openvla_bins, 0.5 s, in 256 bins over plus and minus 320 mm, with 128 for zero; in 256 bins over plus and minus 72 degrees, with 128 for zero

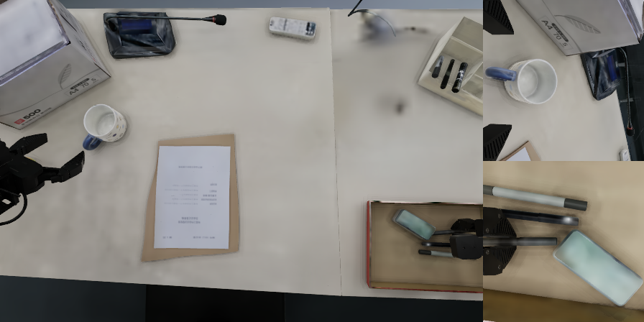R 590 191 907, 6 14 99, -9 -99 14, 11. L -446 -47 868, 33 -53 78, 91 40 -11, 108. Camera 977, -6 -15 -99

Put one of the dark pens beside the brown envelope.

124 125 107 128 128 127 0 128 128 128 128 128 128 255
